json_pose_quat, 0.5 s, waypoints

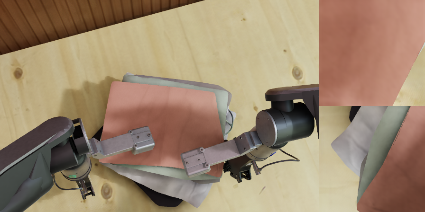R 275 -117 83, -3 23 -97, 100 -3 -4, 0. L 332 178 47, -9 4 -99, -99 -8 9, 0. Camera 143 71 1060, 30 -9 -95, -28 -96 0
{"right": {"position": [0.275, -0.117, 0.083], "rotation": [0.093, -0.715, -0.690, -0.068], "gripper": 0.000}, "left": {"position": [0.332, 0.178, 0.047], "rotation": [0.016, 0.734, -0.677, -0.048], "gripper": 0.000}}

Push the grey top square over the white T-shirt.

{"right": {"position": [0.301, -0.171, 0.076], "rotation": [0.048, -0.681, -0.721, -0.117]}}
